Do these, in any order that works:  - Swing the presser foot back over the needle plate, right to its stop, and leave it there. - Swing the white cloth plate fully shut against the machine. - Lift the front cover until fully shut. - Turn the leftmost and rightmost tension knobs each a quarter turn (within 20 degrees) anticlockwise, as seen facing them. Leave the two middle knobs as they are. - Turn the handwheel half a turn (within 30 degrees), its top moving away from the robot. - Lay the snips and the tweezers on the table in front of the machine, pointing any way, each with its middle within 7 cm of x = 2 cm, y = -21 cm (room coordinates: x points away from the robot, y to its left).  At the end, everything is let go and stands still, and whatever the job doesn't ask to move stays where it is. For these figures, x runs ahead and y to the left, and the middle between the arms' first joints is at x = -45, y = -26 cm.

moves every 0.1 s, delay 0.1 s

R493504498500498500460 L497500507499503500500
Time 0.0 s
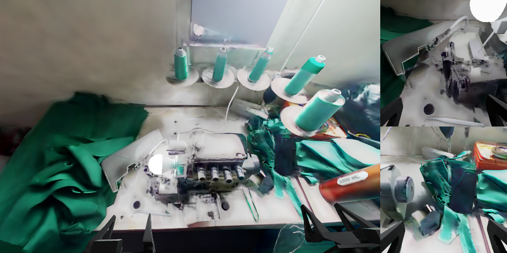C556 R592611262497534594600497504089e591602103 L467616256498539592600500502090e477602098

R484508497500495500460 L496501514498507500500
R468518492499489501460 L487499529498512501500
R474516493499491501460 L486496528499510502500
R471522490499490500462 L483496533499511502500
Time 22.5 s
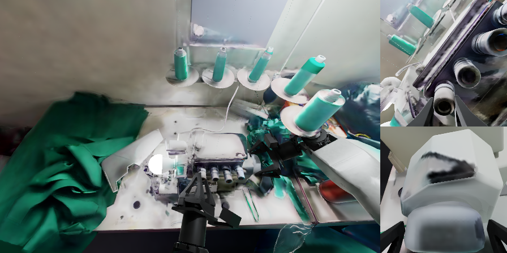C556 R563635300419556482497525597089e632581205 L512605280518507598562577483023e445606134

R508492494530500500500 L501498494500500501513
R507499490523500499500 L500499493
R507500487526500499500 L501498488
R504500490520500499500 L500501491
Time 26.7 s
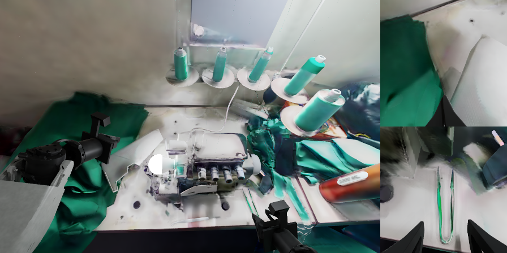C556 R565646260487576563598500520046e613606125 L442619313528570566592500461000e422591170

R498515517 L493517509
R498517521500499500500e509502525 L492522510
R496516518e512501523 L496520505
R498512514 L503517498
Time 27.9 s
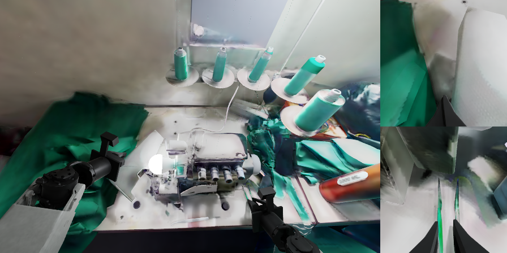C556 R563653270487575565598500520015e617606138 L447630303528570566592501460000e423594159

R500498498e513496505 L516501483e497500486
R502491500 L516500486e496499489
R502482501 L514500488
R500475501 L510499491
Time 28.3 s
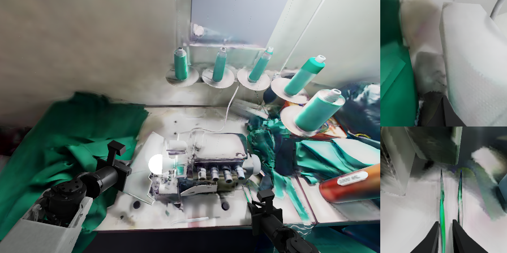C556 R563654268487577563598500521015e620606138 L453631297528570565592500460000e423595154

R498476502e512496506 L509499493
R501482503e516495509 L509499494
R503491503 L506499497e496498498
R504495504 L504499498e495497500
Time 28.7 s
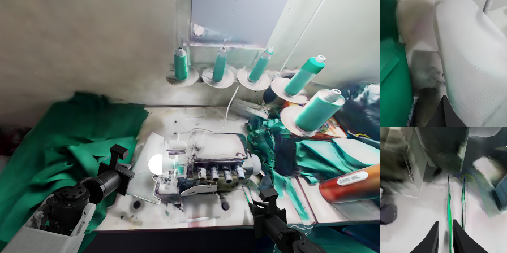C556 R561647267485577562598501521015e623605139 L455631294527571566592501462000e423596151

R501496503 L502494500
R501496502 L498490502
R501497503 L492480504
R501498502e516494510 L487472503502499499500
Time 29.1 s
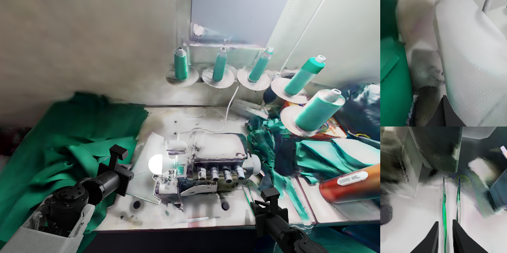C556 R562647268486577563598500521015e625604140 L455631294527571565592500461000e422594151

R501498502e519493512 L490464484508495497500e487493474
R503498502 L494462465513492496500e493498447
R503499502 L503470443514491495500e503502424
R498501498 L507476431514489494500e514503410
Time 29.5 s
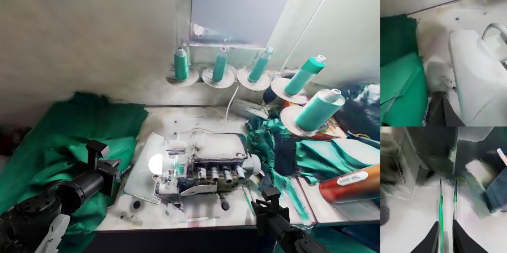C556 R564646269487576563598499521015e629603143 L450615291525562574594502467000e419593144

R497501498e517493510 L508476438513490494540e517502419
R498501499e520491512 L506474447513491494540e516500429
R503499502 L501479462509493496540e512498448
R508497504 L501488475505495497530e508498467
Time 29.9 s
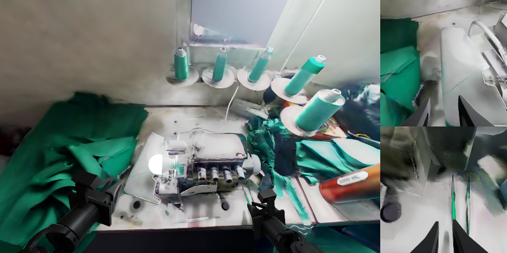C556 R561647267485577562598501522015e631602145 L453611276521553582597501474037e422594126

L503498487501498499516
R496503497 L501502497500499500506
R498502498 L499496503
L498497503
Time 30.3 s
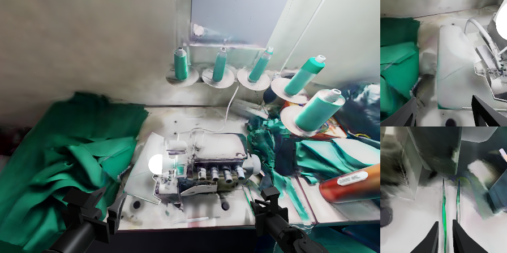C556 R562646268487576563598500521015e632601146 L454611270520551583597500477059e424593118

L499497502
L499497502
L499498501
L499498501
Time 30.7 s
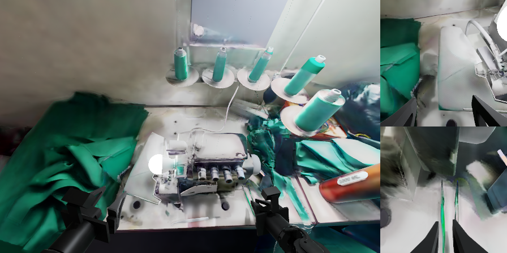C556 R563646269487576563598500520015e633601146 L454611270520551584597500477059e424593118

hold
hold
hold
R502503494500501500533
R505506487500502500533
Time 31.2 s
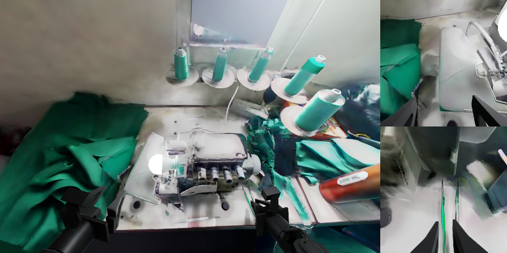C556 R563646269487576563598500520021e633601146 L453610270519551584597500477059e424593118

R505514490500502500520
R503523495499502500500e504498500
R500520504e502499508
R502516509
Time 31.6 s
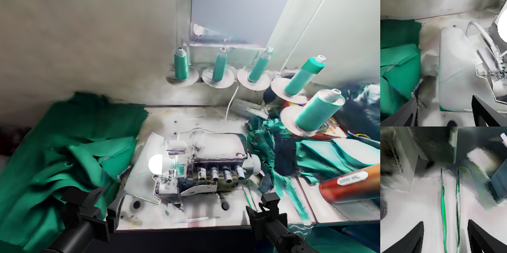C556 R563652265488576563598501518047e634600144 L453610270519551584597500477059e424593118

R502508510
R500500500
R500500500
hold
